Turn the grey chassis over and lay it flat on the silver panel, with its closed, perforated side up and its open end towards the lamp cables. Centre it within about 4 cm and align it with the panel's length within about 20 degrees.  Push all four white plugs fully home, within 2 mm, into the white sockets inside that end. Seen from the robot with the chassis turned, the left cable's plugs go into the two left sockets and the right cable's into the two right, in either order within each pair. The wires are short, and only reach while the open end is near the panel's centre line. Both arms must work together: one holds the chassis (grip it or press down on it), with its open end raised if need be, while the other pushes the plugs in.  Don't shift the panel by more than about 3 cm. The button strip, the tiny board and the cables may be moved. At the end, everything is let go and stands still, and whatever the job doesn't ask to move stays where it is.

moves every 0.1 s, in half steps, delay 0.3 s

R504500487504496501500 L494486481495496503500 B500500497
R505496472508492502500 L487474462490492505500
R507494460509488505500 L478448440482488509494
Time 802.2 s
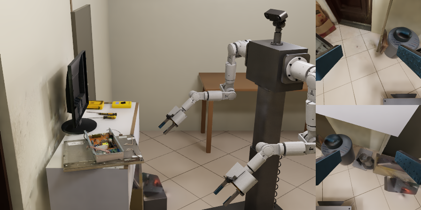C520 R508757826429567478468498595094e630705867 L576759628430567477470502596094e699705662 E500530

R507492452511484506500 L469426420477484513494
R511490440513480506500 L461402414473484519493
R512488432516478509500 L456386414472484522495
R515482423517476512495 L453376426471488524493
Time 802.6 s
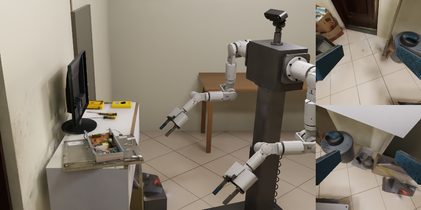C520 R511758822430567477463493593094e631705865 L573753621429563468466509594091e697705664 E500530

R517476415519474513495 L448370439471490524495
R518472413520474515500 L447366451472492527493
R518468413520472517500 L445358463472496529495e456490494
R517464415520474517500 L443362481472502527493e459490484
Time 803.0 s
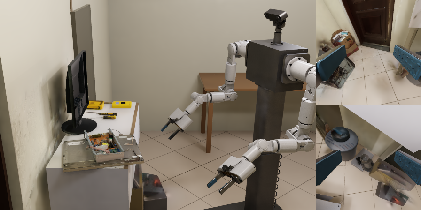C520 R514755805430566473447477582091e631705861 L562725601424539447452523585081e687704669 E500530

R517460417517474518500 L440360491472506527494
R518456420517476518494 L435362506476508528492
R519454422517476520494 L431366517477512524494
R520448420516476522500 L424370532479518520491e456480448
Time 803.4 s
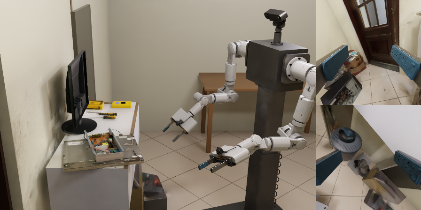C520 R519749786428561468436458564090e631704854 L550695595420510441446529579072e676702669 E500530

R519448424516478522500 L421378542481520521493e465478415
R520444427516478522500 L416400565481528513492
R521442429513480523500 L409420586478536503494
R522438432513480523495 L410450603484544497493e465460415
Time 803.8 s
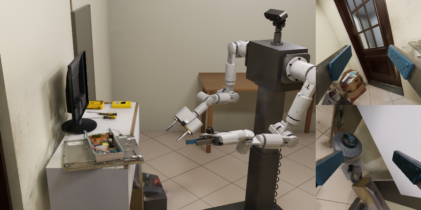C520 R523740770426555462433441545086e631704849 L535666600414486451449531580061e665697664 E500530

R524436434513480523495 L414472615482548490495e460454430
R523434436513482525500 L425502625485550480493
R524436439513484525500 L438528633488554473495
R526432441511484525500 L463550627486552464494e467420415
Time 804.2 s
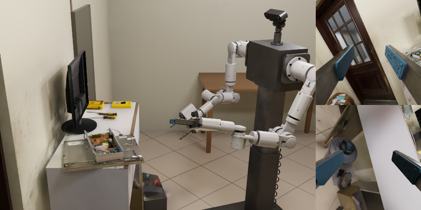C520 R528730756424548456438427529083e632703845 L517652618405479476469540586052e658691649 E500530

R527428442510484526500 L482564614485550462495e460430455
R528428446510486526494 L509576602486548458494
R529428449508486526494e483494486 L532580595492546453500
R531426451508488526500e478494489 L557576575490544453495
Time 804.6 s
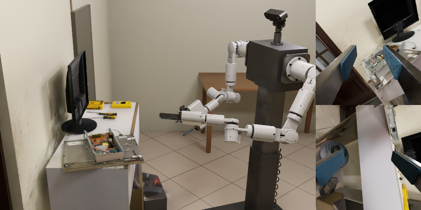C520 R535715741422536449452413511081e632702840 L504660650402503522520551584043e649674629 E500530

R533426452508488526500 L578574565493542449500
R528432459507490525500 L598560553494540448500
R528438465505492523500 L613548541496540446500
R524446472505492518500 L614528524496536453495
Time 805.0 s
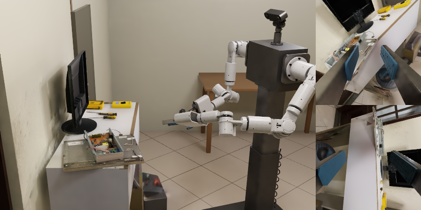C520 R541700730422525443470405500077e630700837 L513679670424538552564541565037e642660622 E500530

R520452477503494516500e474494496 L615514516497530457495
R514462482502496513500e474494496 L588504508498522468500
R514468483503496511500 L560496503499514479500
R506480494 L527496500499506489500
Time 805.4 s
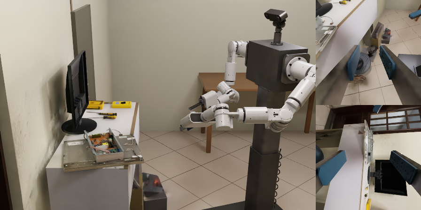C520 R548687723423515439485401495076e629699834 L538688678461562568590513541032e637647619 E500530

R500492500 L504498499
R498496499
R498496499
R498494499
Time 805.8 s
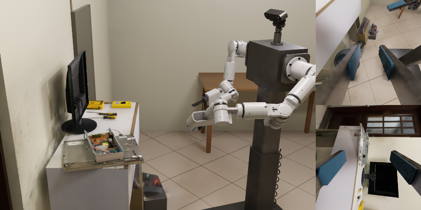C520 R550683721423511437491401493076e626699833 L549689679476567570595500532031e635642619 E500530

hold
B505500500
B510500501
B515500500
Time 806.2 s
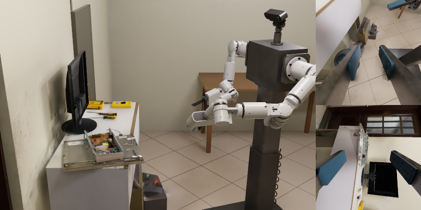C520 R550683721423511437491401493076e626699833 L549689679476568570595500532031e635642619 E500530

B518501500
B519501500
B519501500
B518501500
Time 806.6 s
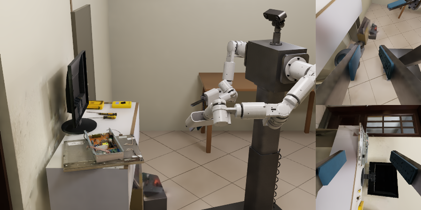C520 R548682720423511437492401493076e624699833 L547689678476568570595500532031e633642618 E500530

B518501500
B518501500
B519501501
B519501501
